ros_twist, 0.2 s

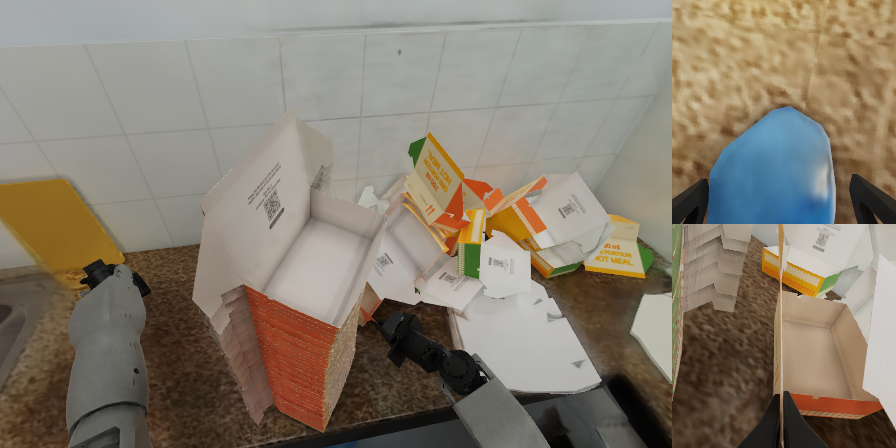R 572 -35 105, 68 67 -29, 73 -60 33, 2. L 672 624 35, 35 40 -85, 76 -65 1, 88. Base. Camera 156 60 780, 75 0 -67, 0 -100 1

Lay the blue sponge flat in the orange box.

right_twist: {linear: {x: 0.000, y: 0.000, z: 0.000}, angular: {x: 0.00, y: 0.00, z: 0.00}}
right_gripper: {position: 0.001}
left_twist: {linear: {x: 0.004, y: 0.000, z: -0.026}, angular: {x: 0.00, y: 0.01, z: -0.02}}
left_gripper: {position: 0.090}
cmd_vel: {linear: {x: 0.000, y: 0.000}, angular: {z: 0.00}}
